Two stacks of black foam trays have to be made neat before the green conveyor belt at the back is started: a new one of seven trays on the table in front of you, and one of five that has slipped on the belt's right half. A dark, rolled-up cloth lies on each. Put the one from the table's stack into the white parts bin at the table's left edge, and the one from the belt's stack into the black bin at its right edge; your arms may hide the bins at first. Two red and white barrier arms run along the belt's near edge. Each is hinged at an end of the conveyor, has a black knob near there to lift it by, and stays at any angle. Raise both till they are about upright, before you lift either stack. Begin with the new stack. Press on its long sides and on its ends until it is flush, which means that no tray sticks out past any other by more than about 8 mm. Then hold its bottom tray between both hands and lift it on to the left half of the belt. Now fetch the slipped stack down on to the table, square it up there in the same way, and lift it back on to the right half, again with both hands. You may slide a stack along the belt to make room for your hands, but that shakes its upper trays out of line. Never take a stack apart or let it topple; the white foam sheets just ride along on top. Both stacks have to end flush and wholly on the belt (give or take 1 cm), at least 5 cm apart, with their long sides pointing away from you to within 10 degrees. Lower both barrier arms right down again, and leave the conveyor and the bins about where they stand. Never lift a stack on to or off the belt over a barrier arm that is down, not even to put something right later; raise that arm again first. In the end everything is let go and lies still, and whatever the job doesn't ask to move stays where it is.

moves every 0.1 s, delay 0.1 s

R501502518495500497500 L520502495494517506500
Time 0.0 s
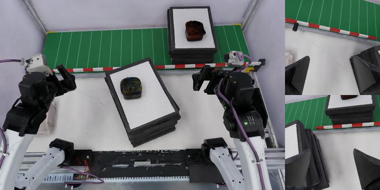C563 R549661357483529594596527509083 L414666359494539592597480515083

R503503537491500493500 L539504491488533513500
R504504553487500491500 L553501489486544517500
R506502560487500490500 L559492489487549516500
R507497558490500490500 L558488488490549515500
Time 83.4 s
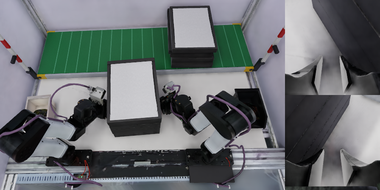C563 R512732365446538575583508555033 L448731361543546578590490457033

R502502499
R502502499
R502502499
R502501499
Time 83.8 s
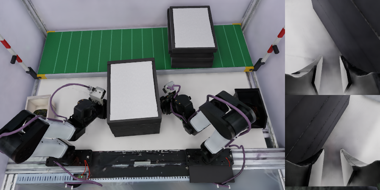C563 R512732365447539575583508555033 L448731361543545578589490457033

hold
hold
hold
hold
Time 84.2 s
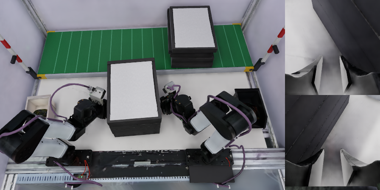C563 R512732365447539575583508555033 L448731361543545578589490457033

hold
hold
R499500499500500501521 L501500500500499500522
R498499498500499501521 L503499499500499499522
R491495496501496503516 L511494498501502496515
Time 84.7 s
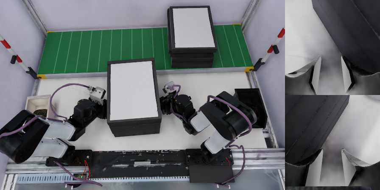C563 R512732365447539575583508555045 L448731361543545578590490457046

R484491495502493506500 L519489498502506494500
R476485493503489509500 L526482497504510490500
R470479491503486511500 L533474497505513487500
R472477492503487510500 L531473497504512488500
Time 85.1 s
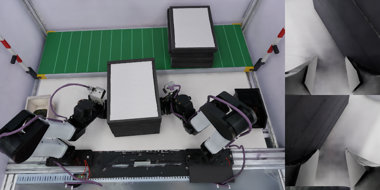C563 R512732365447539575583508555053 L448731362542545579590490457054

R474475492502488509500 L529472497503511489500
R476469491501488508500 L527466495502511490500
R477464491500489508500 L526460495501510491500
R477454494501490508500 L527451495502510491500
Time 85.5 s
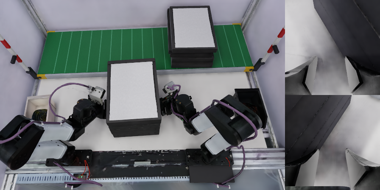C563 R512730364445541573582509556053 L448729361543546578590490457053

R476447497502491509500 L527448495502511491500
R473443503504491510500 L527448497503512490500
R470441507506491511500 L528447500504514490500
R463445516507491512500 L525453509506516489500
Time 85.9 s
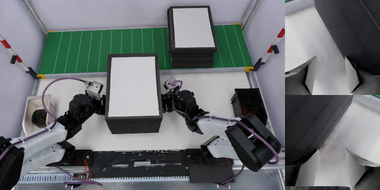C563 R512720364445540574582508556053 L448717362543543579590490457053

R457448523508491513500 L523457516507518489500
R451456532508491512500 L519466525507520489500
R448463537507491512500 L516473530507521490500
R443467544507492511500 L513477538506522490500
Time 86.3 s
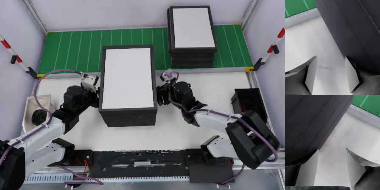C563 R508715371445540574582508556053 L443713369542544579590490458053

R439465550508492512500 L510475545508521490500
R435463557509493513500 L506472554509520490500
R432462561509493513500 L505473558509520490500
R431463563509494512500 L506474561508521490500
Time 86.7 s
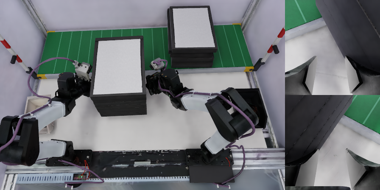C563 R499717383446543572582509556053 L435716381542549577590487459053

R430464564508494512500 L508478561507521489500
R429466562507493511500 L511481560505522489500
R428469559505493511500 L513485557503522489500
R429471555504492511500 L517488554501522489500
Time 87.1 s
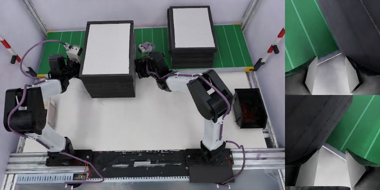C563 R486715408448541575584508554053 L421714408541546579591488460053

R429473552504492511500 L521490550500522489500
R432474546504491511500 L527492545498522489500
R433474542504491512500 L531494540497523489500
R436473534504491512500 L537495534497523488500
